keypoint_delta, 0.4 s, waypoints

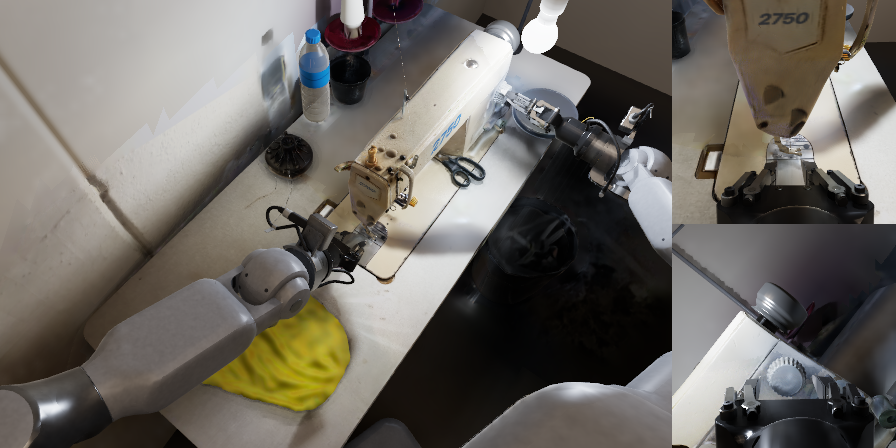R 357 724 726, -75 0 66, 43 77 48, 58. L 43 810 434, 45 67 60, 80 1 -60, 26. Camera 852, 0 87 50, 100 0 0

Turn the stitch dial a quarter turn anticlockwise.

R500501501510520513490483489 L500500500503500497496500503
